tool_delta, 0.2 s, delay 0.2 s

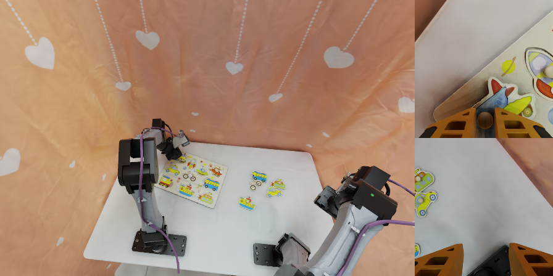R 419 600 202, 26 93 25, 70 0 -71, 33. L -120 771 521, 45 86 25, 49 0 -87, 11. Camera 811, 2 78 63, 100 -3 0

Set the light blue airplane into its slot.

R500500500500500500501 L492502510500500501489
